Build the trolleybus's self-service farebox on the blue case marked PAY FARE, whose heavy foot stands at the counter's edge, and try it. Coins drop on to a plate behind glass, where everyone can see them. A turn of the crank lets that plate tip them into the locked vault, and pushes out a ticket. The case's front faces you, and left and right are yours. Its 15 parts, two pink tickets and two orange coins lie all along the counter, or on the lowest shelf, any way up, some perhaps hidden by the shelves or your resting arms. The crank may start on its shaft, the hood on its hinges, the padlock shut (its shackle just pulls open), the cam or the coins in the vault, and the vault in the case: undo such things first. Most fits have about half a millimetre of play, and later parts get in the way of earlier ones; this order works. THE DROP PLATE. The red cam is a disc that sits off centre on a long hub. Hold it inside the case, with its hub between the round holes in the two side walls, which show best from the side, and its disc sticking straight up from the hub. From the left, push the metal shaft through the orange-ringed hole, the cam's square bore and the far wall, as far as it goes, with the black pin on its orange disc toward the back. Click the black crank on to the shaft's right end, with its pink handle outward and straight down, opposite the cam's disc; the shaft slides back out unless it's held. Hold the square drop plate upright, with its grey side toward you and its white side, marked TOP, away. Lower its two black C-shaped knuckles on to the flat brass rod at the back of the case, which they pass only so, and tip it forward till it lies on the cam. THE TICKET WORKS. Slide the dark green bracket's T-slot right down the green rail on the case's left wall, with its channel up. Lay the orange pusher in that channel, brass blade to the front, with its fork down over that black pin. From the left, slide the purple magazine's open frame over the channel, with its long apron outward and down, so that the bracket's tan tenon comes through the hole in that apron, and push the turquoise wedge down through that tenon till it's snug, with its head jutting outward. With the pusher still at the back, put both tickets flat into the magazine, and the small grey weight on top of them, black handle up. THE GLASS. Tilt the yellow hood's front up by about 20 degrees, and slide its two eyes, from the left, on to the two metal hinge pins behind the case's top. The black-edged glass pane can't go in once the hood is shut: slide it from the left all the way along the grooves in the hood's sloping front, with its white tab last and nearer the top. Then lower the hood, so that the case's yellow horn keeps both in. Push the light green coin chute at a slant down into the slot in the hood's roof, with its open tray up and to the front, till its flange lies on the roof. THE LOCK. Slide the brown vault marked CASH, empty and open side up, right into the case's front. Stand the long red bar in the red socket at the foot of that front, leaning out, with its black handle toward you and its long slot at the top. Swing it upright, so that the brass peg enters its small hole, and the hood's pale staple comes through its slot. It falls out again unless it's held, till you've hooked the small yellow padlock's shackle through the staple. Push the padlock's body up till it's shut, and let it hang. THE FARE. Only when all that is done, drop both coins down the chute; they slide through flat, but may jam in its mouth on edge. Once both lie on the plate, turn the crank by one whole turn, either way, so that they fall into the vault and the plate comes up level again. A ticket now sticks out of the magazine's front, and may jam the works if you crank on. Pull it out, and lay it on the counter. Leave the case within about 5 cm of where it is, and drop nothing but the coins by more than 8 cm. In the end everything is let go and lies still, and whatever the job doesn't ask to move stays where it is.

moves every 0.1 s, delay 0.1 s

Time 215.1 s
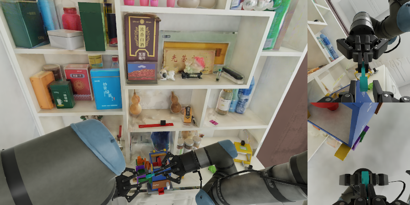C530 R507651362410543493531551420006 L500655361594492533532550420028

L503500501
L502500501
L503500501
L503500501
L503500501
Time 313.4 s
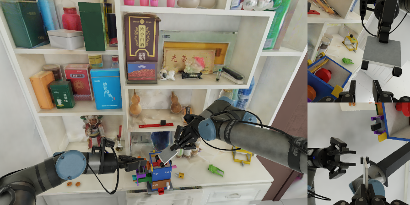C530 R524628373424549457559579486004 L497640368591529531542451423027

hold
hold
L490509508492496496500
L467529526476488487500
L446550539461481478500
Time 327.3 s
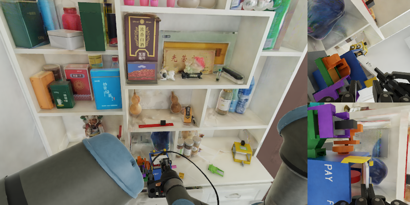C530 R516658384481535592493406534004 L480656379590521539537416460027

hold
hold
hold
R500499499500500500514
R500499499500500500505
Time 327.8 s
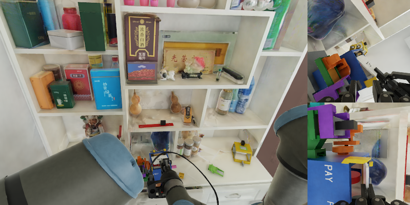C530 R515658384481535592493406534004 L480656379590521539537416460027

R500499499500500500505
R500499500500500500495
hold
hold
hold
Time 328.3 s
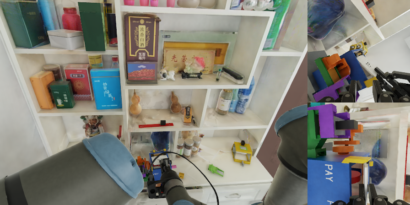C530 R516658384481535592492406534009 L480656379590521539537416460027

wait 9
R501499498500500501500
R506496493498500503500
R513493485497500505500
R521492479495500507500
R527495476495500508500
R531500477494500509500
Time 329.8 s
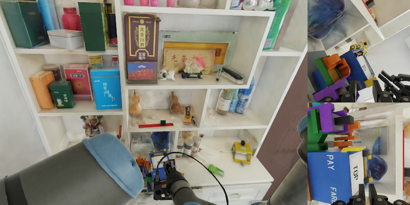C530 R521655379479537590499407538009 L480656379590521539537416460027

R532506479494500508500
R530510483494501508500
R524512488496501506500
R516509492497501504500
R507505496
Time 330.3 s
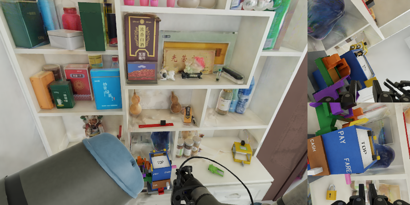C530 R534658371475542587510411545009 L480656379590521539537416460027

R502502499
hold
hold
hold
hold
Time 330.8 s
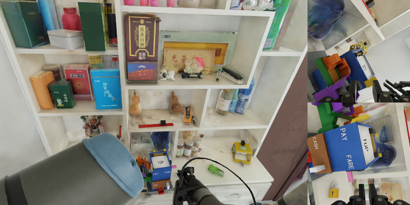C530 R535659371475542587511412546009 L480656379590521539537416460027

R501501501
R504502505498503501500
R509503511496506504500
R514504517493511507500
R519505523492514509500
R523506529491517511500
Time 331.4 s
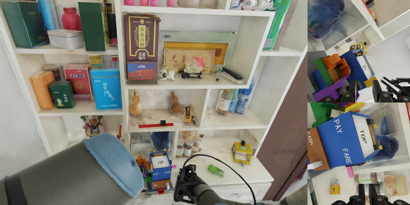C530 R539660375481547586519416550009 L480656379590521539537416460027

R527508534490519513500
R531509539490521516500
R536509543490522518500
R541510548492523520500
R546511552493524521500
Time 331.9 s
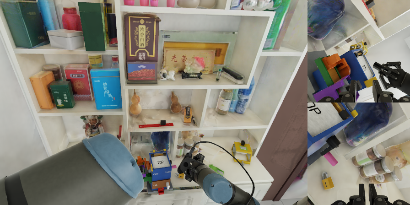C530 R552664392495557582553432551009 L480656379590521539537416460027

R553512555496524522500
R560511557498524522500
R568511556500524522500
R576511554502523522500
R583511549504522521500
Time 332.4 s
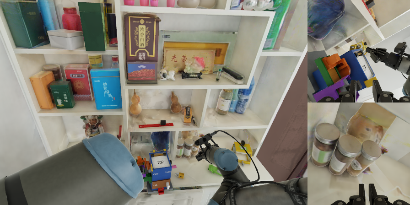C530 R578669417505562578588460527009 L480656379590521539537416460027

R588511544506520519500
R590510537507519517500
R591510529508517515500
R588509520508516514500
R581508513508514511500
